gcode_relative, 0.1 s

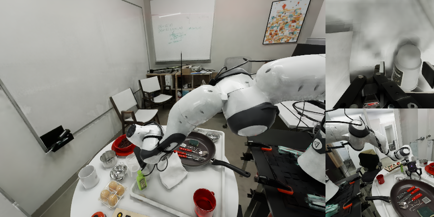R 659 -116 34, -25 -44 -86, 71 -69 15, 60. Camera 418 462 681, 30 -84 -45, -95 -30 -9

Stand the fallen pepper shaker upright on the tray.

G91 G1 X0.3 Y-0.3 Z-0.5
